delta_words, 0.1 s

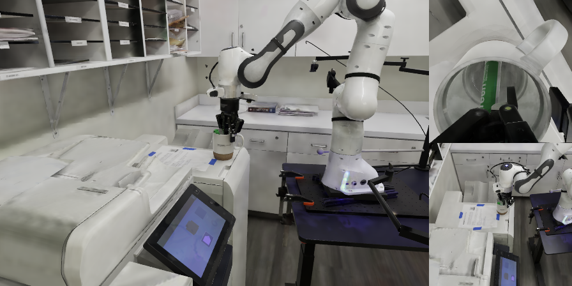R 58 376 1078, 0 100 0, 65 0 -76, 33. Camera 454, 0 35 94, 100 1 0

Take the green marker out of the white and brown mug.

R right 1 up 30 away 1 tipaway 0 open 1
